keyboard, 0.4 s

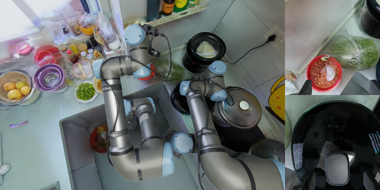R 373 903 354, 0 100 0, 73 0 -69, 75. L 40 668 502, 25 87 42, 87 -1 -50, 87. Camera 1060, 0 94 33, 100 0 0

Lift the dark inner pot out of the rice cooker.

R> d33 r101 w40 k1 x20 L> d34 f34 s33 k1 e15 j9 x8
